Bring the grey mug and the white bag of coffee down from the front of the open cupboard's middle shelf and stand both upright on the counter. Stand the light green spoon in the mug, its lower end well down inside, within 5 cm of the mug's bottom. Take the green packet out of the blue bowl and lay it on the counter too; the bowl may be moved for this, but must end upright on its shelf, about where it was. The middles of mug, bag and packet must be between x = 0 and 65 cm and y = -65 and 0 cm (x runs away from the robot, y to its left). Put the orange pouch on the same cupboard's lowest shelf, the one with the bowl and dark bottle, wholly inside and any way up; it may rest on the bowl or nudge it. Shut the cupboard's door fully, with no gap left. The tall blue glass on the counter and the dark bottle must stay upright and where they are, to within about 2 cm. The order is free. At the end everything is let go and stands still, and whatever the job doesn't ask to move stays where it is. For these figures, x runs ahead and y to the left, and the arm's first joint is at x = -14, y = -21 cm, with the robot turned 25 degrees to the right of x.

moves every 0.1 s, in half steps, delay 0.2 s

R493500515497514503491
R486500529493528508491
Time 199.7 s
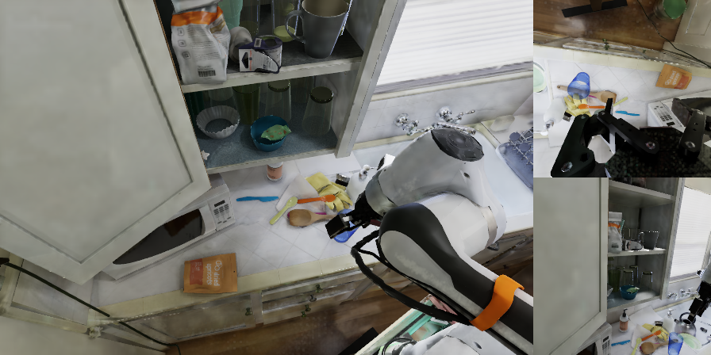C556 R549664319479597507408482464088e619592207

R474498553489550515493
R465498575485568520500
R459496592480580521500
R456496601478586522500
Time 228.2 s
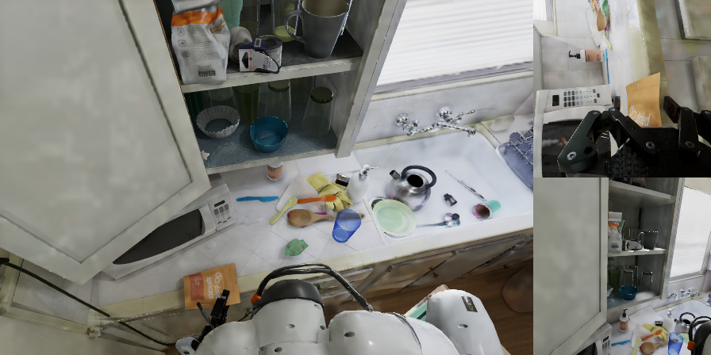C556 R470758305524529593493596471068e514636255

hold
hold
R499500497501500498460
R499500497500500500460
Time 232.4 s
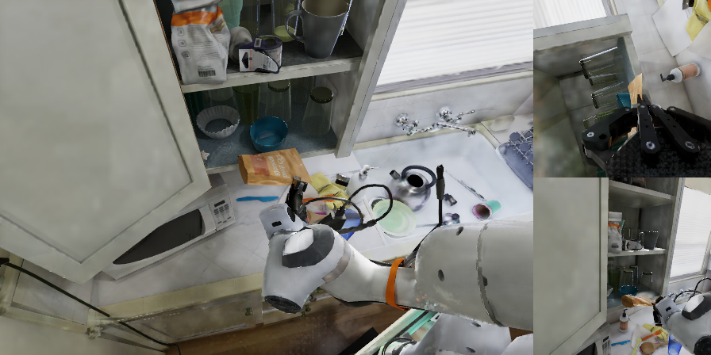C556 R524661359514525596474594479001e599575250

R507462511505496497499
R499474510506498496499
R498476514504500495499
R495474515506500496499
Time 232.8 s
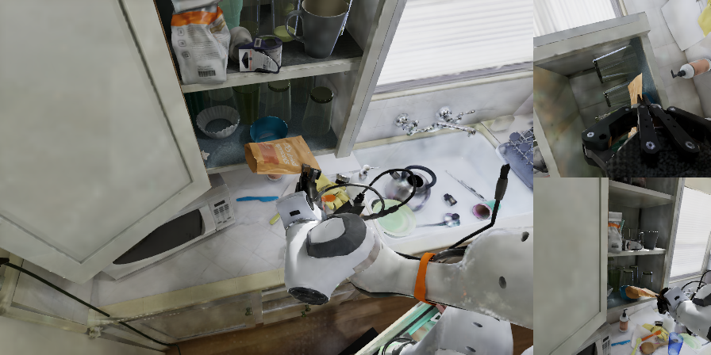C556 R529654361509524597472594480001e610576245

R497474516506500496499
R498478514
R497484508
R497492503
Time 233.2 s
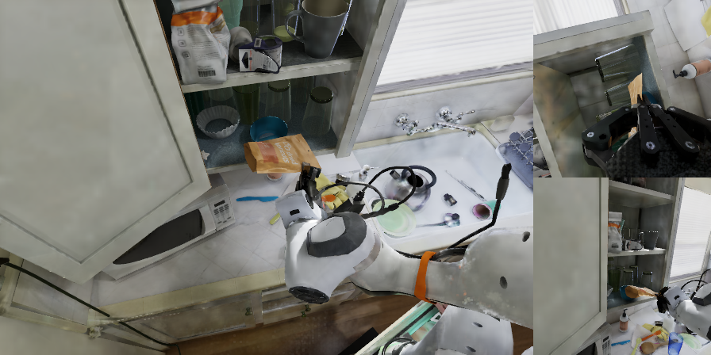C556 R528652362509522597473594481001e610576245

hold
hold
R500504500
R502504501
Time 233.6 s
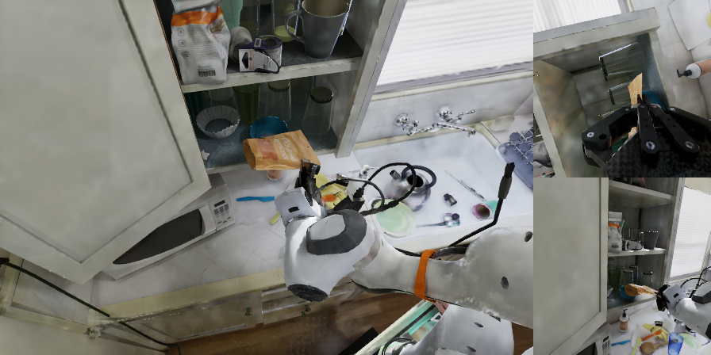C556 R528650363509521597474595482001e609576244

R502504501
R497508528
R490512556498504499499
R481514589498506499499
R472520611497506501499
R464526623497506501499
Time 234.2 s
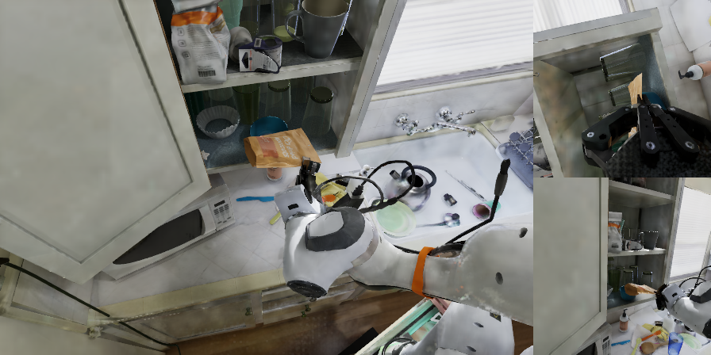C556 R528650366510520597475595483001e607576246

R460530628497506503499
R460532622497506503499
R460532615499504504499
R467536586
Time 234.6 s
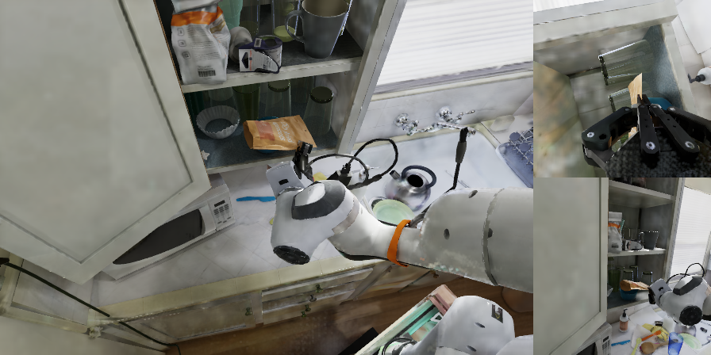C556 R527651379514521597476596483001e597575253

R474538561
R480538534498500506499
R485534518499498508499
R491522510499498508499
